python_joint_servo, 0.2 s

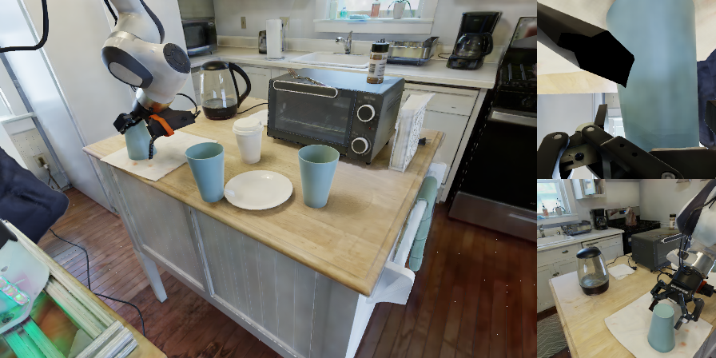R joints -16 16 27 -137 73 134 -141, 462 238 96, 0 79 -62, -100 1 0, 88. Camera 11 -564 405, 70 47 -53, 54 -84 -3
arm.servo_j([-0.280, 0.271, 0.466, -2.398, 1.280, 2.338, -2.465])
arm.gripper.move(0.088)

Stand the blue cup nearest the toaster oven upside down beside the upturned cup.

arm.servo_j([-0.296, 0.274, 0.443, -2.377, 1.223, 2.295, -2.442])
